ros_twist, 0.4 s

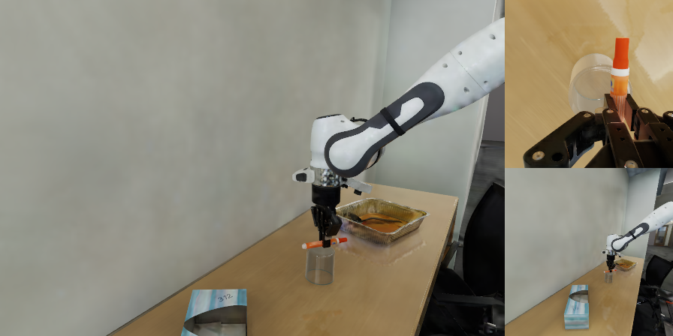R 605 -17 120, -3 -1 -100, -76 65 1, 16. Camera 309 771 518, 55 -80 -23, -82 -57 0

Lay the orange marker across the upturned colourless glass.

twist: {linear: {x: 0.001, y: 0.000, z: -0.017}, angular: {x: 0.00, y: -0.02, z: 0.01}}
gripper: {position: 0.000}
